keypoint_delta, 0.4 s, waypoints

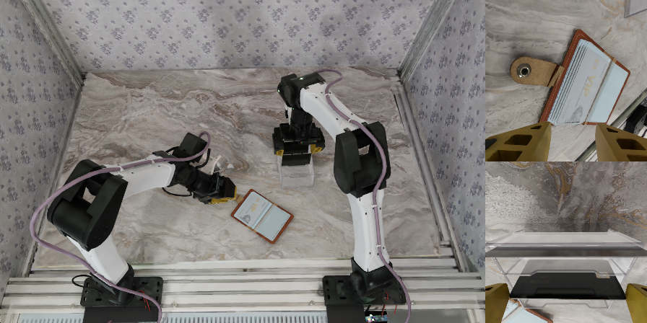R 151 889 542, 2 99 -12, 100 -1 7, 84. L -45 912 405, 69 71 -9, 71 -70 -7, 29. Camera 970, -1 87 50, 100 1 0

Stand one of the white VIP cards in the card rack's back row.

R500499501491499499509499499 L500500500497503500503497500
